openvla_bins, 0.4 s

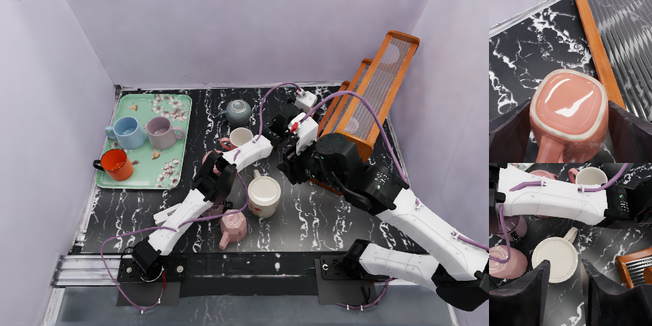R 105 -6 761, -60 -35 72, 74 -59 33, 34. L 235 -179 1123, 63 -55 55, 77 55 -33, 73. Camera 953, -1 -50 -86

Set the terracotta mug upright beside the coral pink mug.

127 102 122 108 106 149 167 120 118 107 123 135 121 90
